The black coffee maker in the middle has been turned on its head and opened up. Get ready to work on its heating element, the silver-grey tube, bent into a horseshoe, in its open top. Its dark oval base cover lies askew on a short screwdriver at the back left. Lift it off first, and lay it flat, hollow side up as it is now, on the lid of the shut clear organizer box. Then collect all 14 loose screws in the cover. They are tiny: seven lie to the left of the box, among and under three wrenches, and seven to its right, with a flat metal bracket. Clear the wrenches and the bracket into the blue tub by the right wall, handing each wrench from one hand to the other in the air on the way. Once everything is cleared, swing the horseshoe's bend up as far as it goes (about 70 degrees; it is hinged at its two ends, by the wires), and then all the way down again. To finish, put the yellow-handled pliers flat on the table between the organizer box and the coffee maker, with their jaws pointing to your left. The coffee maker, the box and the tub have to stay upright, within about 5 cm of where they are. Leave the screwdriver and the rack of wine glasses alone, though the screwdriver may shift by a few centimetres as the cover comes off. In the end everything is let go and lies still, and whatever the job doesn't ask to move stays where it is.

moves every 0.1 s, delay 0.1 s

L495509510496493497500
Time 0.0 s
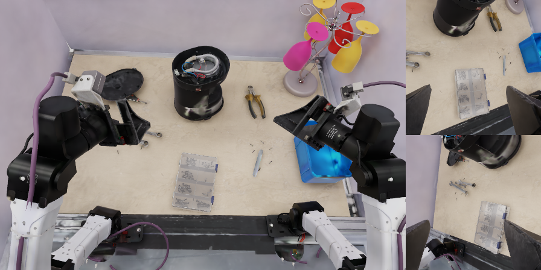C562 R557645342448540576569572509090 L462642337542544579588457477090

L490518519491486494500
L483531533485476490494
L478536545482469487494
L475541555480463484488
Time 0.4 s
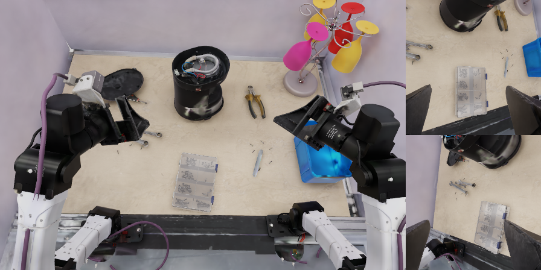C562 R557645342448540576569572509090 L459651343533553578587451497085

L473542559480459483492
L471542560480457482487
L470540559481456482492
L469541558481455482487
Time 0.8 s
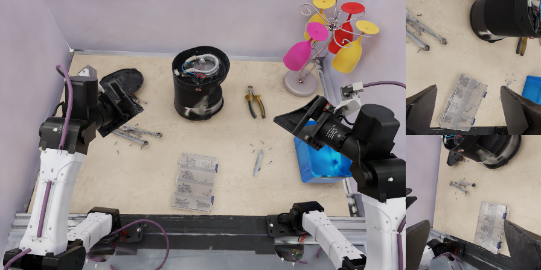C562 R557645342448540576569572509090 L452668360513571569572445543070

L469541556481455483492
L470539556481454483487
L470535558482454484492
L470533556482454485487
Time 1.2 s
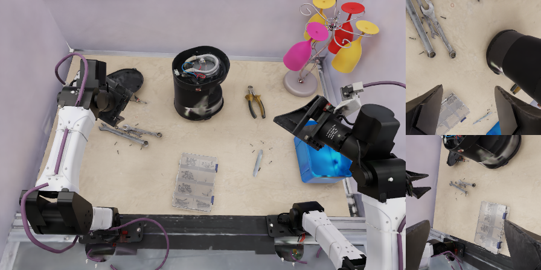C562 R557645342448540576569572509090 L443686379499587549533454583055

L469535552480454485492
L470537548478454485487
L470540545477454484492
L472543540478459486491
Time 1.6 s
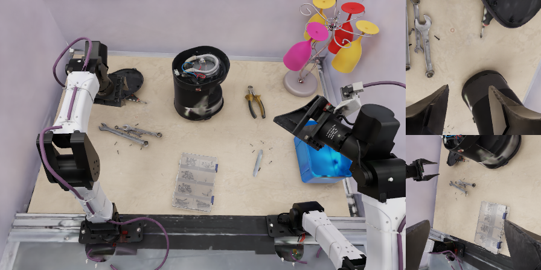C562 R557645342448540576569572509090 L435698396496595531496469595042

L475546535479463487500
L480549527484474490500
L484550521490484493500
L490546509494491496500
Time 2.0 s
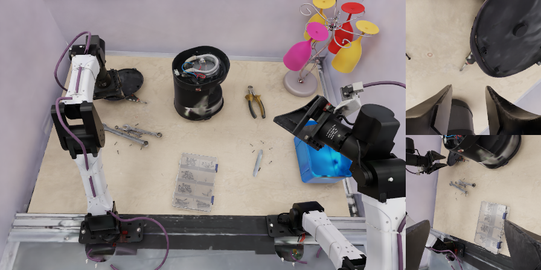C562 R557645342448540576569572509090 L428716408498599514467487593038

L493539507498495498500
L496530505500497499500
L497526503
L497519501
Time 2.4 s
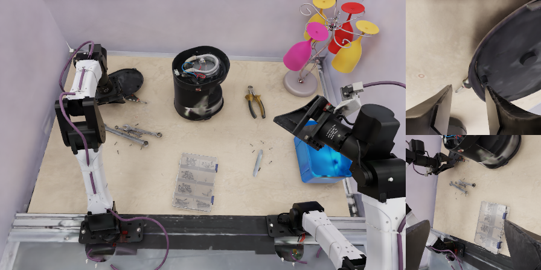C562 R557645342448540576569572509090 L427725410499599513465488593038

L498512499499498499500
L498507497498498499500
L498505496498498499500
L498504495497498499500
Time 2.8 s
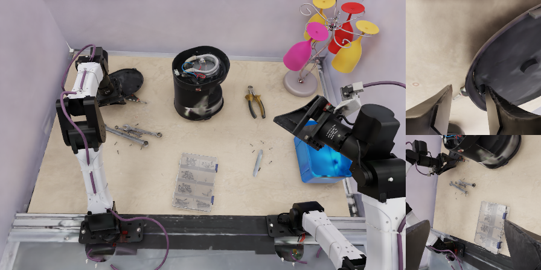C562 R557645342448540576569572509090 L427727411499599514465486593038

L498504495497498498500
L498504495497498498500
L498504495497498499500
L499503495
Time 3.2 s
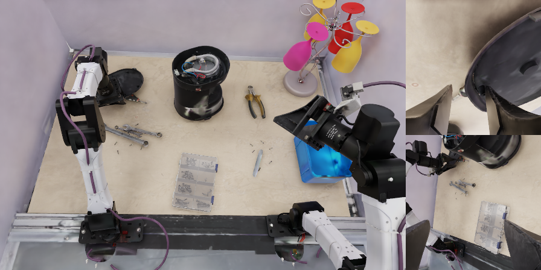C562 R557645342448540576569572509090 L426728411499599513463487592038

L501501497
L502499498
hold
hold
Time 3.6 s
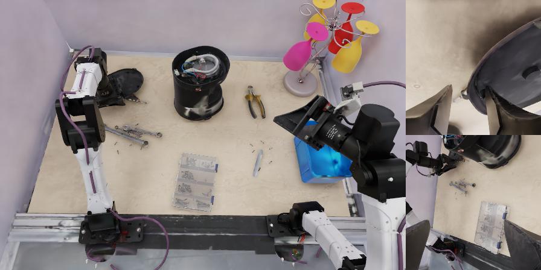C562 R557645342448540576569572509090 L426728410500599512462489592038

hold
L501499502
L501499502
hold
L500499502
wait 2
R501514502495501496500 L499498504501500500462
R501529504491501492500 L498497506501500500462
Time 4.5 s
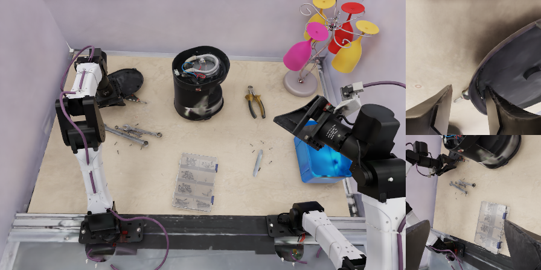C562 R557645342448540576569572509090 L426728410500599512462489592026

R502551507483502486486 L498498506500501500475
R504568509478502481486 L499499504500501500492
R507582511474503476477 L499498502500501500492
R510589512472504472487 L500498500500501500492
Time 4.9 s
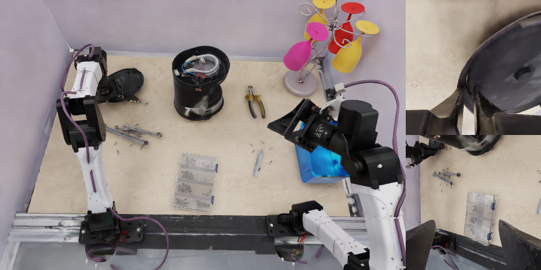C562 R556662344455561565578563495074 L426728411500599511462489592009

R512591511472504470479 L501490499501500502492
R513590510473504470487 L503483499501499504492
R514589510473504470479 L501469495502505505492
R514586509474504471487 L498456490502511505492
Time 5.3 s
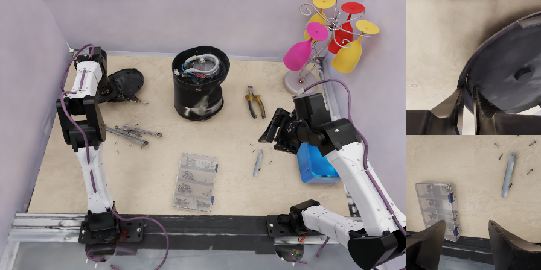C562 R558693348478590539592532477050 L426728410499600509461491592009

R511581511478503474484 L498444479504522504492
R509580511481504477492 L498434470506531503492
R507571509490503485495 L501437453507540503492
R505563509498503491500 L505445439507545501492
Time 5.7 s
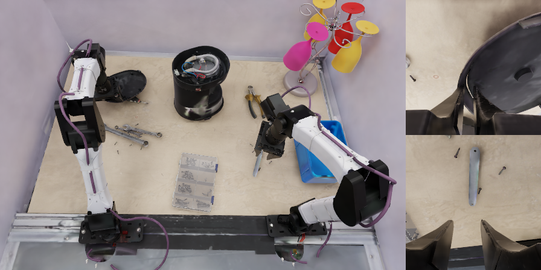C562 R560719349502599512596501472034 L426718404499600509482491598009

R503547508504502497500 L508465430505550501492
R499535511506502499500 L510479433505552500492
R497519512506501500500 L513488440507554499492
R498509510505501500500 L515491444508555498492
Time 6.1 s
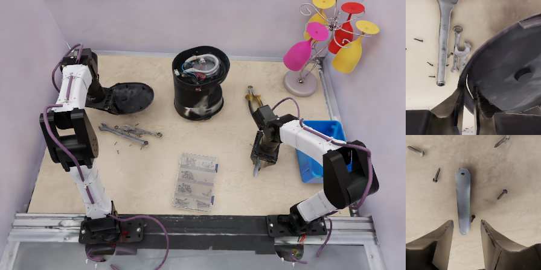C562 R561733350505599513596499471034 L429711380504600505526494596009

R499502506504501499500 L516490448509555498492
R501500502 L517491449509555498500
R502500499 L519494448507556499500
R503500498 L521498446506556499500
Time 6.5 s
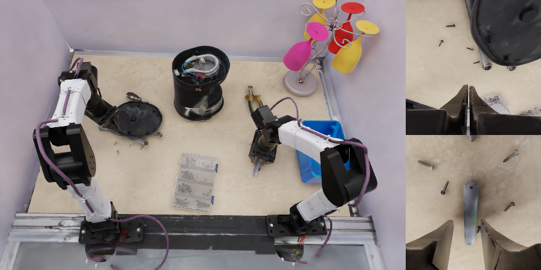C562 R560734352504599516596500471034 L434710361511599504571489569000

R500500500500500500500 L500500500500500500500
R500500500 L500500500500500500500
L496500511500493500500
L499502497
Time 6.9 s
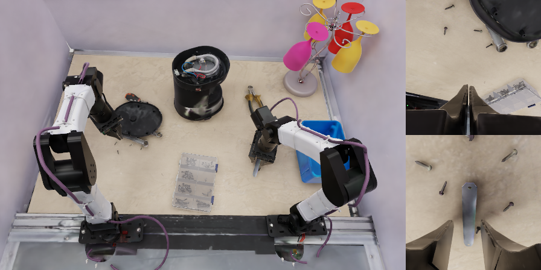C562 R561734352505599516596500471034 L436710361512599504576488564000

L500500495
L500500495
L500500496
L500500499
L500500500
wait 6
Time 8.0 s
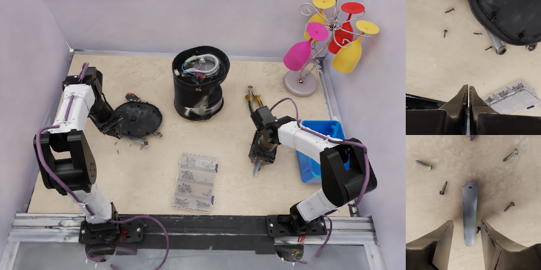C562 R560734351504599516596501471034 L436710361512599504576489564000

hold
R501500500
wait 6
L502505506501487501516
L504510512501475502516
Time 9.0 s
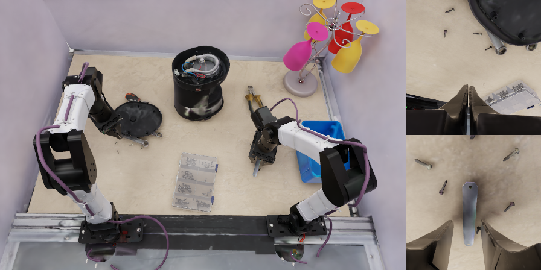C562 R560734351504599515596500471034 L436710361512599504575489565001

L506516516501463503530
L508521518501456503517
L509524519501452504518
L508525521503450504508
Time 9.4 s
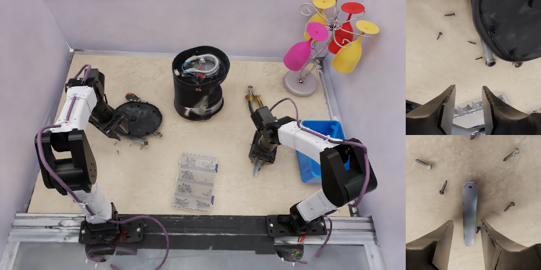C562 R560734351504599516596501471034 L438714364508600506550491586032

L507528522503453504506
L505531521503456504500
L503534518503468503500
L502538515503479503500
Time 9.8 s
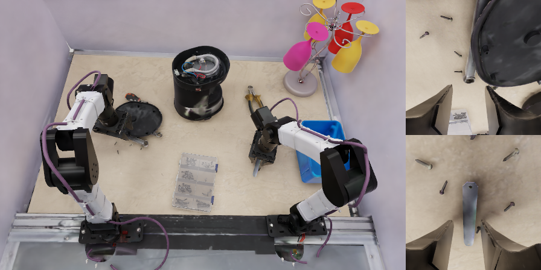C562 R560734351504599516596501471034 L440722369501600509514491599037

L500534510502488502500
L499527507502493502500
L499516505503495502500
L500510503502496502500
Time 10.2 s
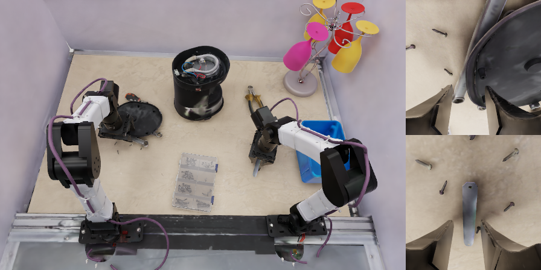C562 R561734351504599516596501471034 L440730372500600509506491599037

L500507500501497501500
L500506499
L500506498
L500506497
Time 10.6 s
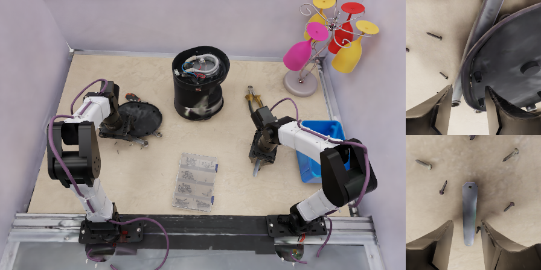C562 R561734351504599516596501471034 L440730372499599511505489599037

L500505497
L500504498
L501501499
hold
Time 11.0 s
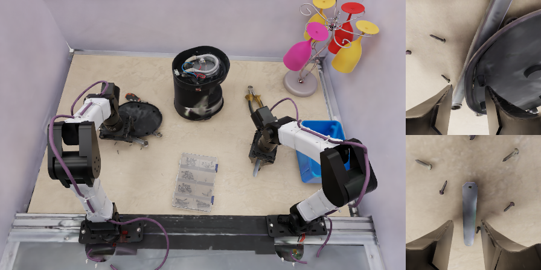C562 R561734351504599516596501471034 L440731372499599510504490599037

hold
hold
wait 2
L505500500500500500494
L511500499500500500494
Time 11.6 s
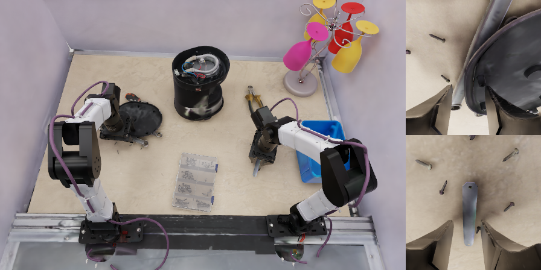C562 R561734351504599516596501471034 L440731372498599510504490599037

L510500499500500500463
L507500499500500500467
L501499501501499500479
L499498500500499500493
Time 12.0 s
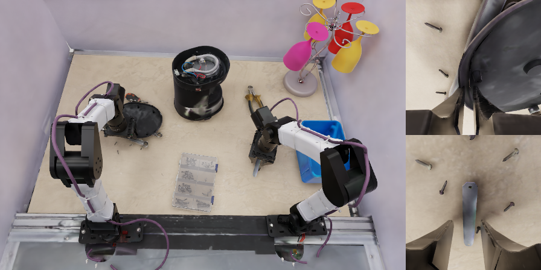C562 R561734351504599516596501471034 L443732372498599510504490599008

L499498500500499500493
L499498500500499500493
hold
hold
hold
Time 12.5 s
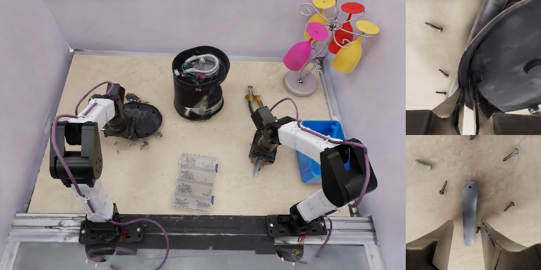C562 R561734351504599516596501471034 L443732372498599510504490599008

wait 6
L500498501
L500499501
L500499501
L500499501
L500499501
R500502500 L500497501
R500504500500501499500 L500495501
R501506499 L500487500
R501508498 L501479500
R502508497 L502467498503502498493
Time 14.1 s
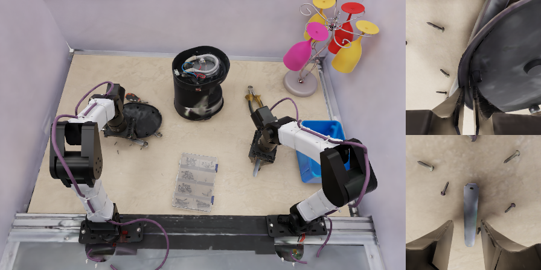C562 R560734352504599516596501471034 L443731370498600508504492600008

R502506498 L503457500507504496493
R501505499 L502446497507514496493
R501505499 L502439494506525496493
R502505498 L506445483503534496493
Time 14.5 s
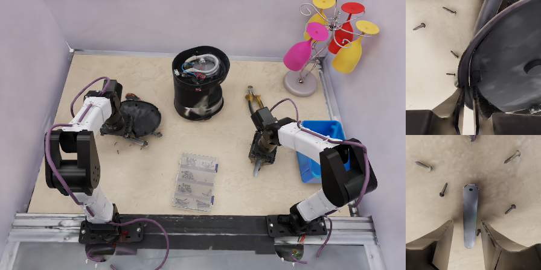C562 R560735352503599517596502471034 L443716369499599513514488598008

R502505498 L511456470501540496493
R502505498 L520475457499543497493
R502504498 L526487454499545497493
R501503498 L532496457500545496493
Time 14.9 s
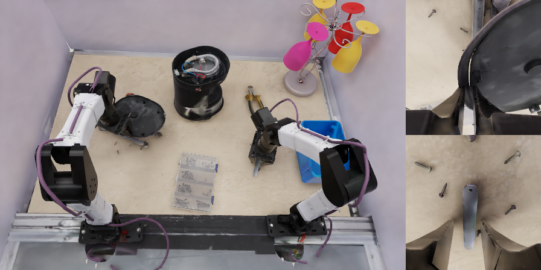C562 R561735351504599517596501471034 L444708360503599513543487590008

R501503498 L537502458499546496493
R501503498 L540504464499545496493
R501503499 L541503468499544496493
R501502499 L544503471500544495493
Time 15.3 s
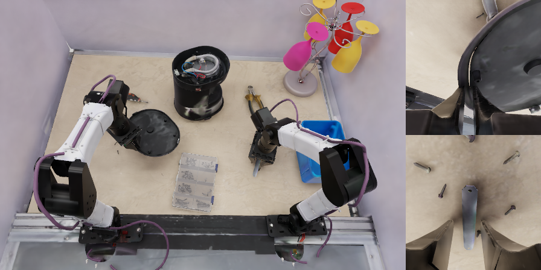C562 R561735352504599517596501471034 L455708349507599508576489565008

R501503499 L545503472499543495493
R501503498 L546503472499542495493
R501503498 L548503473499542495493
R501503498 L550508474498541496493
